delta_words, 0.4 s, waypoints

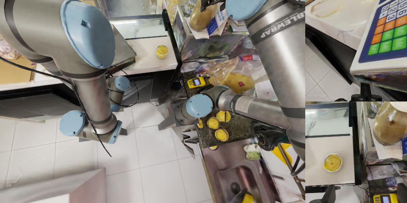R 282 326 540, -7 88 47, 99 0 15, 87. L -320 741 367, -67 66 34, 62 25 74, 0. Camera 746, 7 95 31, 100 -7 0

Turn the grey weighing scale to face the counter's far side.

R open 1 L left 5 tipnear 1 tipleft 1
